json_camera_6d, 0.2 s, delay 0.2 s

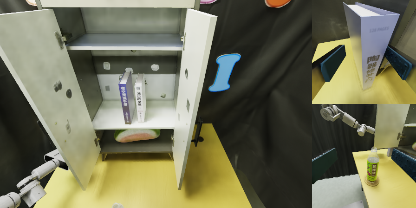R -20 453 530, -96 -12 25, 28 -56 78, 94. L -446 255 913, 32 -22 92, 94 18 -28, 66. Base. Camera 938, 0 -81 -58
{"right": {"position": [-0.020, 0.453, 0.530], "rotation": [-0.045, -0.817, -0.575, 0.278, -0.563, 0.779], "gripper": 0.094}, "left": {"position": [-0.446, 0.255, 0.913], "rotation": [0.109, -0.958, -0.265, 0.943, 0.184, -0.279], "gripper": 0.066}, "base": [0.000, 0.000, 0.000]}

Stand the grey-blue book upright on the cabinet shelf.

{"right": {"position": [-0.020, 0.453, 0.530], "rotation": [-0.044, -0.817, -0.575, 0.278, -0.563, 0.778], "gripper": 0.093}, "left": {"position": [-0.469, 0.253, 0.915], "rotation": [0.108, -0.958, -0.266, 0.943, 0.184, -0.278], "gripper": 0.036}, "base": [0.000, 0.000, 0.000]}
